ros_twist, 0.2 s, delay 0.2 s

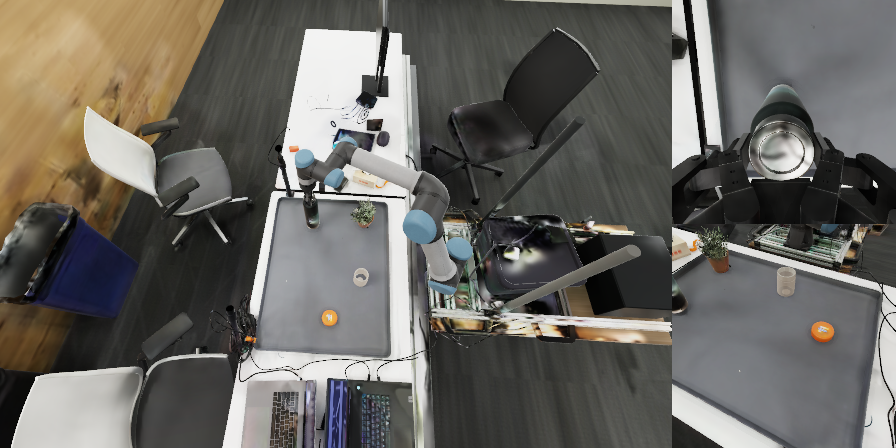R 687 -179 280, 0 0 -100, -1 100 0, 53. Camera 519 569 1502, 3 -45 -89, -100 -7 0

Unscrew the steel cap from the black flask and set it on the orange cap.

twist: {linear: {x: 0.000, y: 0.000, z: 0.000}, angular: {x: 0.00, y: 0.00, z: 0.00}}
gripper: {position: 0.013}
